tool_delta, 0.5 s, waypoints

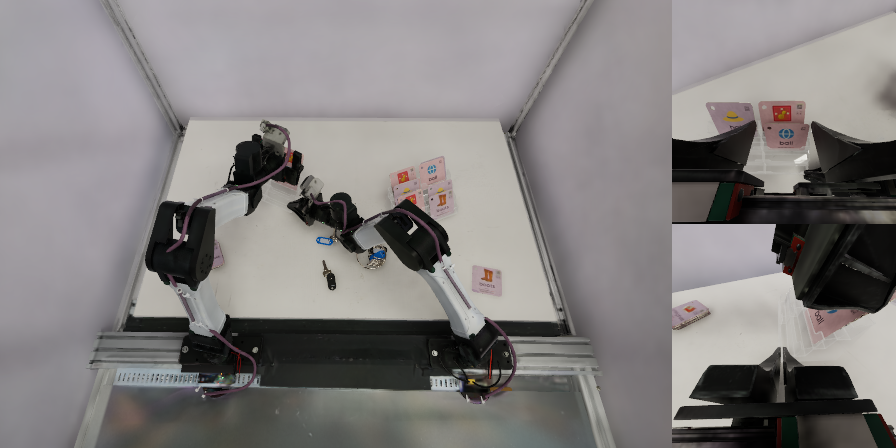R -139 902 588, -88 5 47, 47 -2 88, 0. L -149 815 684, 41 33 85, 89 4 -45, 90. Camera 941, -1 87 50, 100 1 0

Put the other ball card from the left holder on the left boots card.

R484493500501494502500 L482502504501498500501
